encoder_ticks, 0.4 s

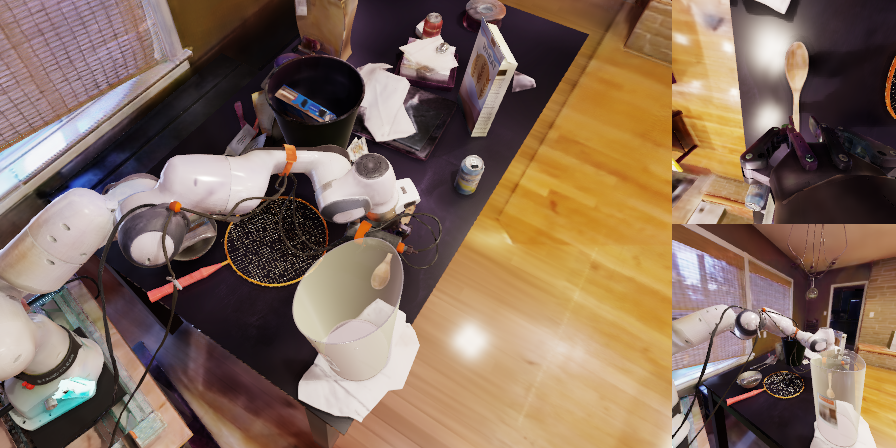R joints -7 64 -23 -58 26 131 -51, 783 -292 88, 20 -9 -98, -34 93 -15, 34. Camera 236 -654 1174, 37 38 -85, 72 -69 0
1966,2776,1783,1390,2339,3539,1472,34

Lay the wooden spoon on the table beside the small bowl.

1956,2833,1799,1400,2341,3620,1421,34
